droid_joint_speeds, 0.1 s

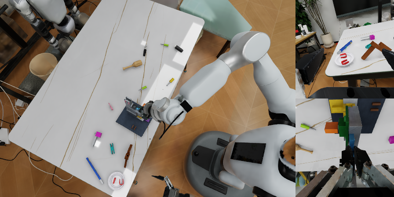R joints 62 75 -89 91 -2 8 -66, 589 0 170, 51 -5 -86, 10 100 0, 8. L joints 106 -81 -48 -142 -7 8 0, 399 313 139, 100 9 -3, 8 -97 -24, 102. Camera 450 205 1100, 13 -28 -95, -91 -41 0

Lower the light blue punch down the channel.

[-0.02, 0.00, -0.01, 0.01, -0.01, -0.02, 0.01, 0.94, 0.00, 0.00, 0.00, 0.00, 0.00, 0.00, 0.00, 0.00]
